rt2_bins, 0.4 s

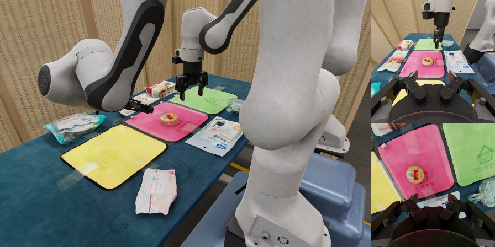R 437 -51 127, 0 1 -100, -35 -94 -1, 85. L 471 201 170, 1 -85 -53, -100 -1 1, 85. Camera -68 691 520, 51 -70 -50, -81 -59 0

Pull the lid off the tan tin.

0 138 146 112 127 128 157 0 141 124 116 105 128 128 0
